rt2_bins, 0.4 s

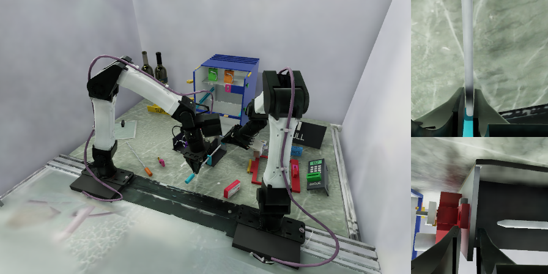R 319 -70 56, 7 56 -83, -100 2 -7, 9. L 118 -18 47, 23 -10 -97, -21 -98 5, 6. Camera -447 -266 627, 77 29 -58, 35 -94 0

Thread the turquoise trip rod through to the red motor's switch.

0 128 128 128 128 128 128 233 128 128 128 128 128 129 255
